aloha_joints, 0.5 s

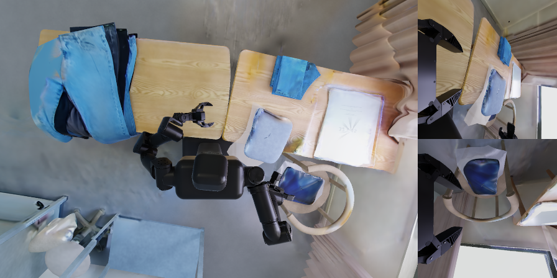R joints 108 -15 -22 -144 -50 33 -75, -222 -524 67, -29 -85 -44, -15 -42 90, 94. L joints -17 33 -31 -147 6 70 -57, 302 -30 135, 6 -80 -59, -100 -7 0, 94. Camera 350 -2 1600, -13 0 -99, 0 -100 0
[-0.292, 0.582, -0.534, -2.570, 0.104, 1.218, -0.996, 1.00, 1.883, -0.267, -0.387, -2.510, -0.871, 0.576, -1.309, 1.00]

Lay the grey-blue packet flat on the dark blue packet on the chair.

[-0.292, 0.582, -0.534, -2.570, 0.104, 1.218, -0.996, 1.00, 1.859, -0.281, -0.345, -2.462, -0.722, 0.553, -1.316, 1.00]
